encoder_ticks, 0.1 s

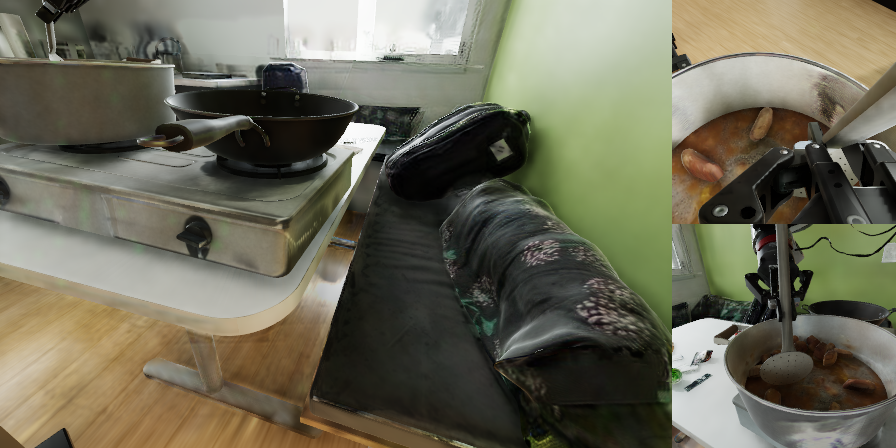R joints 6 37 31 -73 24 84 61, 462 431 352, -66 37 -66, 49 87 1, 21. Camera 259 -478 287, 71 50 -50, 60 -80 5
2116,2469,2396,1216,2321,3006,2737,21

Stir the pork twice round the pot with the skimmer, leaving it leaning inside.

2128,2561,2376,1370,2278,2930,2736,0
